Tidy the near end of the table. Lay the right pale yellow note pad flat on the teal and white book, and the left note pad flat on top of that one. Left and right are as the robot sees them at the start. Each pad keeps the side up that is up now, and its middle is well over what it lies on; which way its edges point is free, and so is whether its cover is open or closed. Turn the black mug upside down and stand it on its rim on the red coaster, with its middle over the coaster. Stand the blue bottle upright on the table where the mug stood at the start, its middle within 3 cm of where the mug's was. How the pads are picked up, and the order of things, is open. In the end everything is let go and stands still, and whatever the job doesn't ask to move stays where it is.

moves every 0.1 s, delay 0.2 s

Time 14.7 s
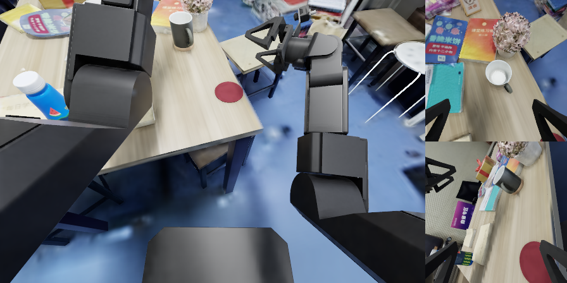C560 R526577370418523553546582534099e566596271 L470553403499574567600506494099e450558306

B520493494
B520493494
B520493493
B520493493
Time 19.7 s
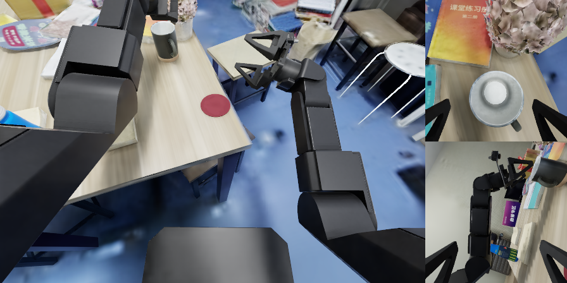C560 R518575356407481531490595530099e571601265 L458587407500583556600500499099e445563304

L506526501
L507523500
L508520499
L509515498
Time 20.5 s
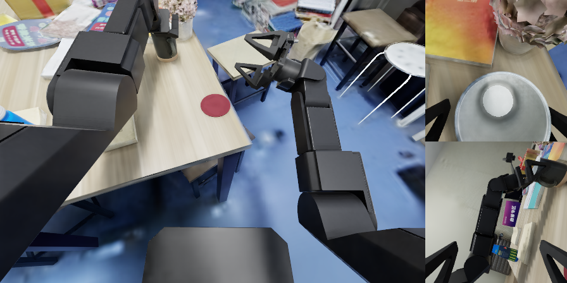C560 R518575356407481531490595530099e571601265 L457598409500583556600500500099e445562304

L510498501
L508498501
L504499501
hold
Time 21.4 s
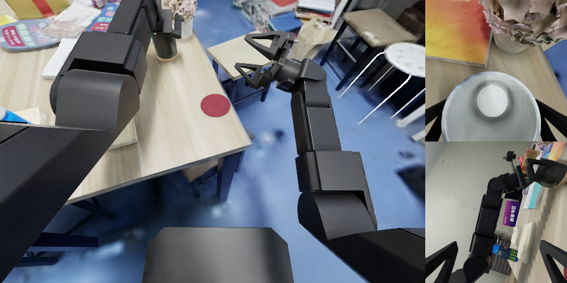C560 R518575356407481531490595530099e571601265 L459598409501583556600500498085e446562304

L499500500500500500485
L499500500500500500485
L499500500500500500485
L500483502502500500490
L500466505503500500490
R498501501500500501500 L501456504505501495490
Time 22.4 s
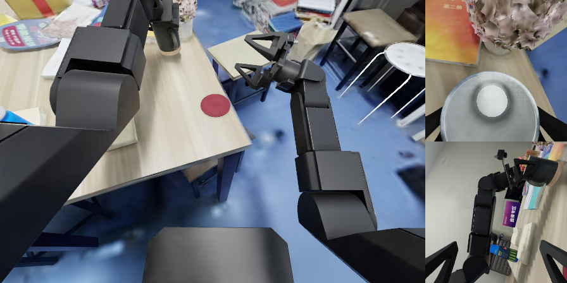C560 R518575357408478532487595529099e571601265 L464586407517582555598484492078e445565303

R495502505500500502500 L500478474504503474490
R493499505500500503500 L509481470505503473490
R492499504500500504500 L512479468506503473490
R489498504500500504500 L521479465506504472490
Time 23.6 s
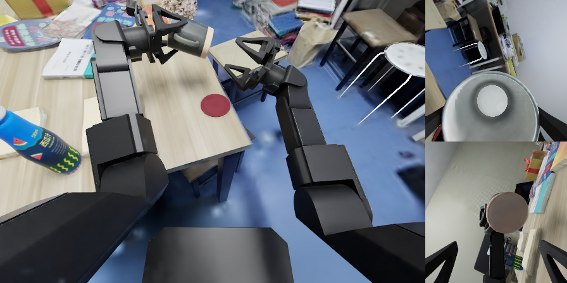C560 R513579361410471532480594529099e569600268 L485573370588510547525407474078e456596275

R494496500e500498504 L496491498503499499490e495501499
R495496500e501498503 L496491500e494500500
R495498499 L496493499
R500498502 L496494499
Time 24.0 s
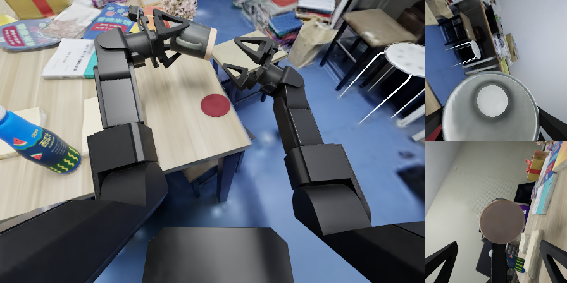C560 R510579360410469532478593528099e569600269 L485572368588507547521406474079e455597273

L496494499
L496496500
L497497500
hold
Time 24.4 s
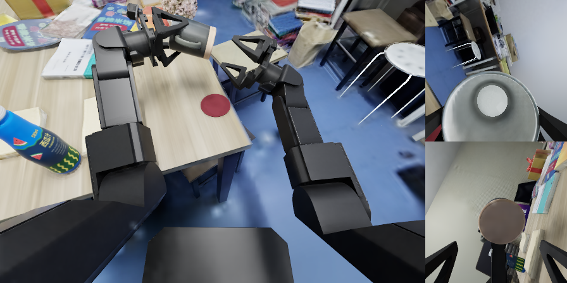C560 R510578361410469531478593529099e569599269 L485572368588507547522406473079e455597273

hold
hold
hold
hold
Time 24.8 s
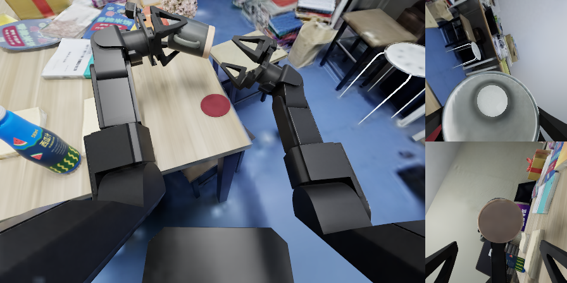C560 R510578361410469531478593529099e568599270 L484571368588507547522406472079e454597273

R491499504 L500496500
R483498508500499500500 L500493501502500500490
R474495509 L500493501e482499500
R469493508 L501495501e476498500
R469493506 L499506499499501504490
R470494507e492491515 L500509499
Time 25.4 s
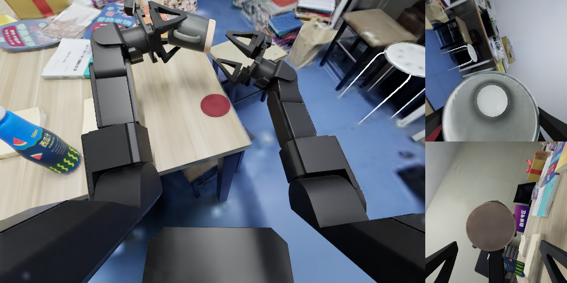C560 R504576365410469532478593529099e566597274 L485568368588505547521407470079e451597273

R474494506e495491515 L502508499e487501496
R478495503 L503509499498500500490e484500496
R488499502499499500489 L500512499497501503490
R491501498499498501489 L499507500
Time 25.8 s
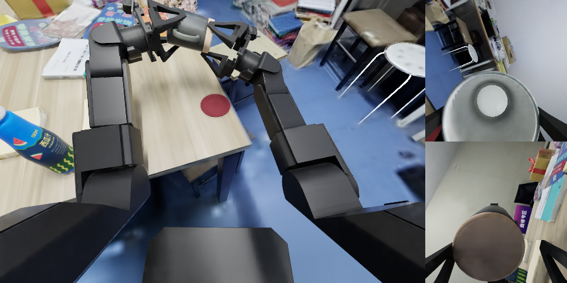C560 R496573368410469531479593530099e563594278 L485569368588505547521407471079e446597272

R495501498500499500495 L501504500
R496500499 L501504500
R496499499 L501504500
R496500498 L501503500
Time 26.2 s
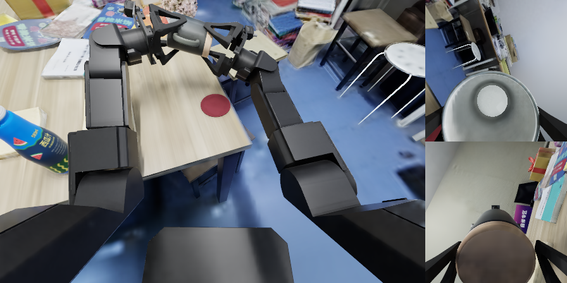C560 R494573368410469531478593529088e562593279 L484570368588507548522407472079e443596272

R496499498500499501474 L501503500
R497500499500499501474 L500503500
R498501500499500500486
R498501500500500500486
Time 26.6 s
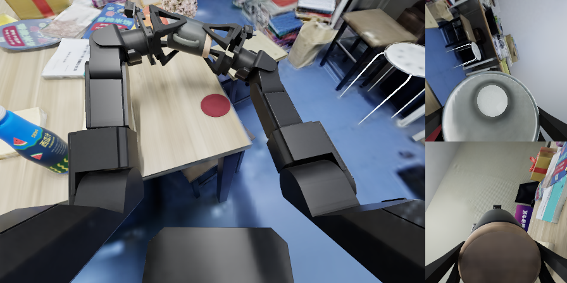C560 R494573368410469531478593530077e562593279 L484571368588507547522406473079e443596272

R498500499500499500486
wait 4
L500500500500500500523
L500500500500500500523
L500500500500500500518
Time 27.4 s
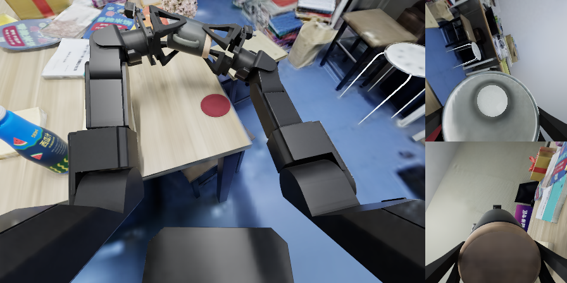C560 R493573368410470531478593529077e561593279 L484571368588507548522406473082e443596272

R505497501
R506497501
R505497501
R504498501
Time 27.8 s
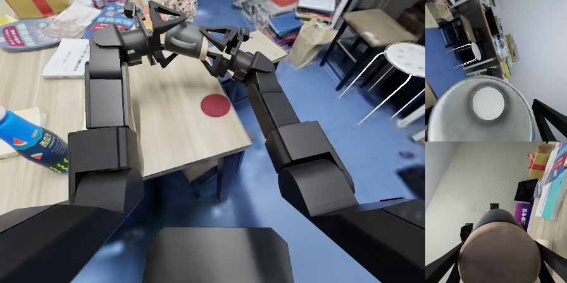C560 R492574367409470530478594527077e561593279 L484571368588507548522406473099e443596272

R503496500 L488500494
R503494501502501501490 L476499488
R503490500503501500490 L462499483
R503490501 L454503480499497502500e461503477
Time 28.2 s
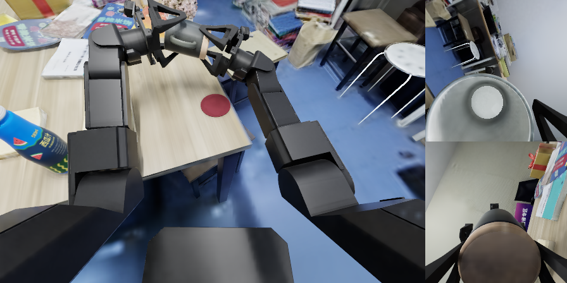C560 R492573367410469529478593529077e561593279 L482569366589505546521407471099e440597270

R504484498500501488490e525495505 L465504485501492508500e461501477
R506483496498502477490e537490508 L476508489501489516500
R506478487503500470490 L489505489502490516500
R500472485503500473490 L493504490503491515500
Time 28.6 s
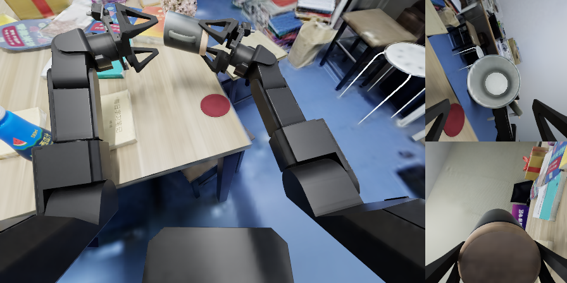C560 R492573367406488532495597522077e566591281 L466570361582514555533409474099e430597264

R493478480502498474490 L490506490502491515500
R493486480502499474490 L486509491502489516500
R496496482500500472490 L488510490502489516500
R498500482499500472490 L490511489501490515500
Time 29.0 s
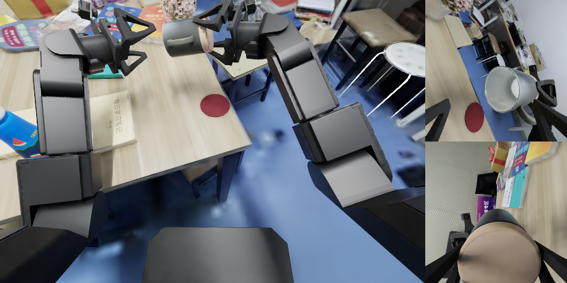C560 R492568362409526533533592519077e577584287 L462572359568528568555419478099e426598259

R500502483500499472490 L491511490502490515500
R502506485500499472490 L490511491502490516500
R506512488499501472490e502466524 L491514490501490515500
R509515490498501472490e499464523 L490514491501490515500
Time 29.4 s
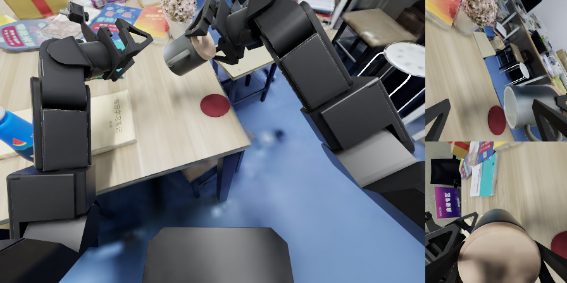C560 R493572355428562531568572515077e580572296 L457576356548539578574434488099e423599254

R511517491497500472490 L491515491501490515500
R514517496498501471490 L491514491501490515500
R518518502499503470490 L492515491501491514500
R520521504498503470490 L491514491501491515500
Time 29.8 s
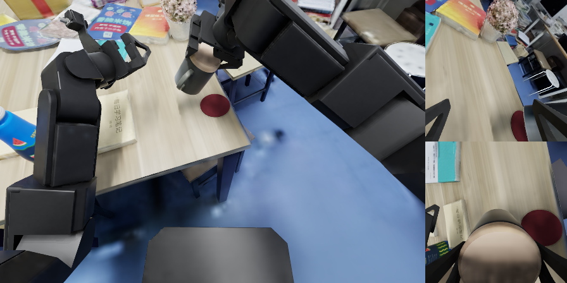C560 R495578349457586527590541513077e578556306 L452580354525545586587451501099e422599250

R517521505497503473490 L490515491500490515500
R511518506498503476490e472453515 L491514491501490514500
R506514506500502486490e481469509 L494512493500492511500
R506509507502501494490 L498512494499495508500
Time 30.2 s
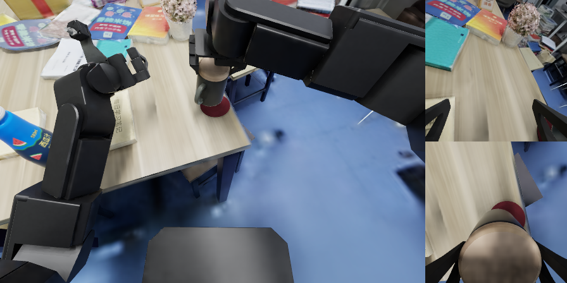C560 R501587348492597523599506509077e573541312 L446584351500545589595471515099e422600247

R506517505 L499506497500498505500
R506525502498503499490 L501507498
R506526500498503499490e499510498 L500506498
R506519503499503499490e499505499 L500506499
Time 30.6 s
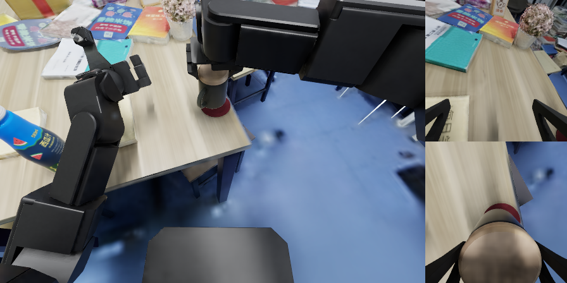C560 R502591348496597524599501511077e570536314 L445586350493545589596478519099e422600246

R506512504 L500506499
R505511508501503499490 L500506498
R505510505501503499490 L500505499
R505508504 L500503500
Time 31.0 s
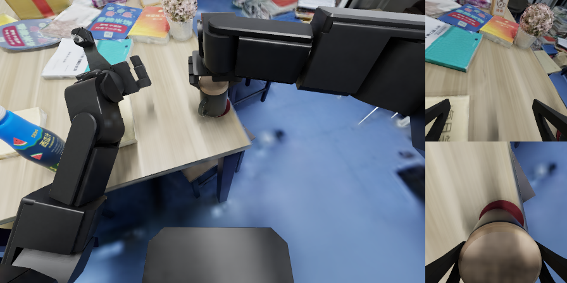C560 R502596348496597523599501510077e570539313 L445586350493545589596478519099e422601246

R505508504
R505508504
R505508504
R505508504
R505508504
R505508504
R503504502500502499523
R500500500500502499523
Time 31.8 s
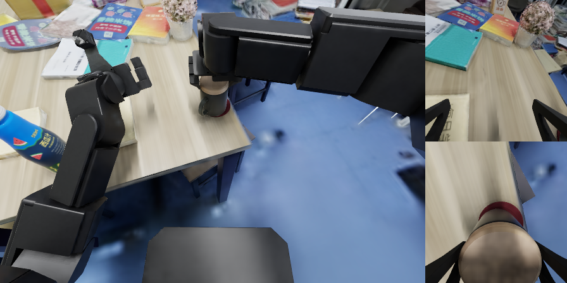C560 R502596348496597523599501510077e570539313 L445586349493545589596478519099e422601246

R500486497500502499519
R499474494
R498458494
R500454491
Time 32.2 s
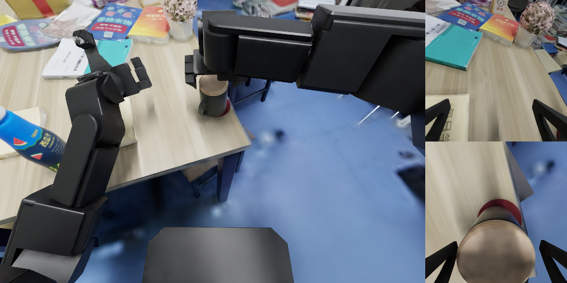C560 R502591347498597523600501507099e569535314 L445587349493545589596478519099e422601246

R502470493 L493478494500505503500
R503487498501498500500e504478501 L486455489500511506500
R507501499e506488500 L469432482505514509500
R512500503501500498500 L459422478508514510500
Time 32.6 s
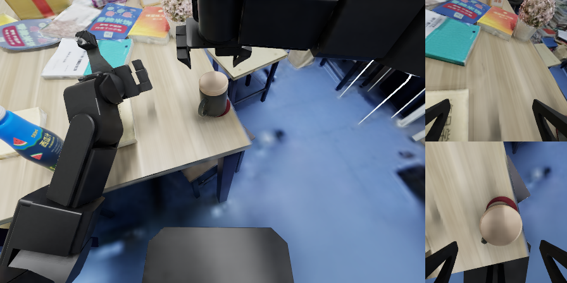C560 R500577344495597523599503510099e570523315 L445585347500551586598481511099e415596245

R512499504 L455437464506513511500
R512502503501500499500 L456448456505513510500
R514505502 L457465445503511510500
R515506502501500499500 L459474441502510509500
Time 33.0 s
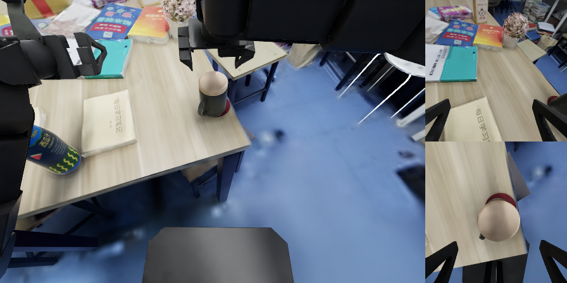C560 R503576343495597523599502513099e572521315 L430560335515547587599491487099e394581234

R516507502 L465484436501505506500
R516508502501500500500 L465490436502498504500
R517509502 L474500433
R517511500499500500500e515502497 L474508433
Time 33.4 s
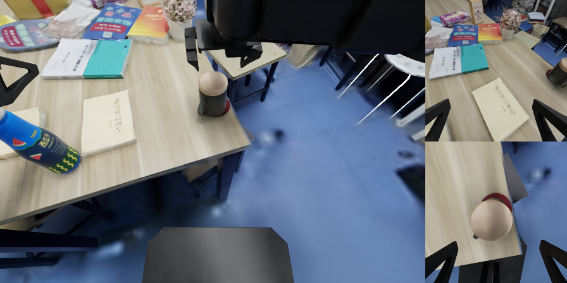C560 R506576344494596526599502515099e576521314 L415554311520548585597500477099e388572205

R515509500e513501497 L475519440
R516508499 L476525447500497500500
R511505503 L481526464499497498500
R509506502 L482524478499496499500
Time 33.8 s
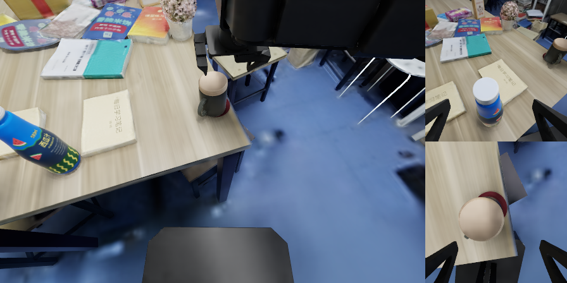C560 R511579343493597525599502517099e580521313 L408560286522546586597502475099e402576180

R506505502 L491512491
R506504503 L494504496
R506504503 L497501498
R507504503 L498500498
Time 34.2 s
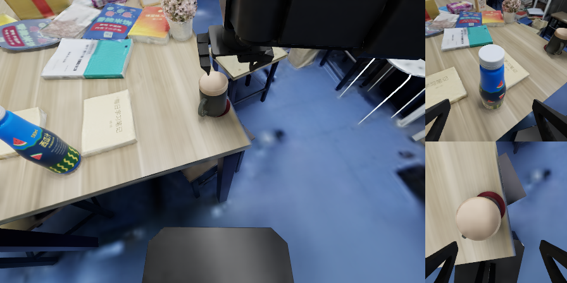C560 R511578343493597525599502517099e582521313 L405566281520547586597500477099e411577172

R506504502 L498500498
R503504502 L498500498
R501504501 L499501498
R501503500
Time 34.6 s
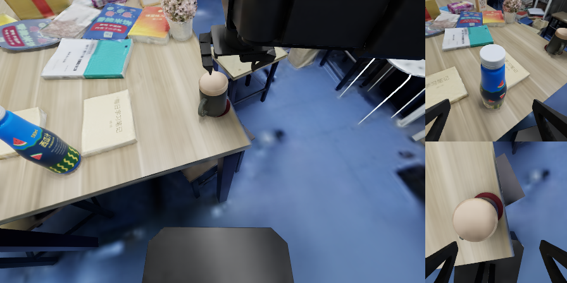C560 R512579343494597525599502516099e582521313 L404566281520547586597500478099e411577172

hold
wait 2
L504504512
L507507525
L514506535502503499500
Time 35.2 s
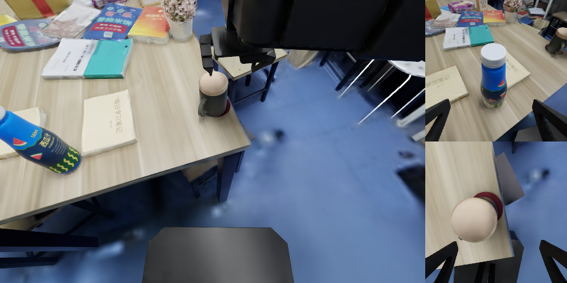C560 R513579343494597525599502516099e582522313 L403567281517548586598501480099e410578174

L513505538502503500500
L510507536501502500491
L510506534501502499491
L508505529501502500490
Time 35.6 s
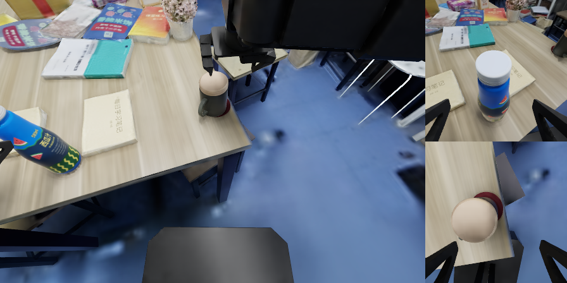C560 R513579343494597525599502516099e582522313 L407571294518548586598500479096e408583183

L507504526
L504501516
L502498508
L500497504
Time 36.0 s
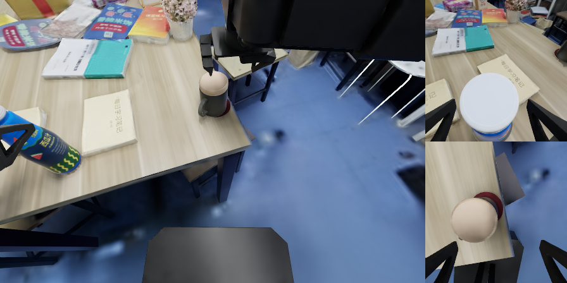C560 R513579343494597525599502516099e582522313 L410574303519547586598500478086e406586191

L500497504
L500497504
L500497503
hold
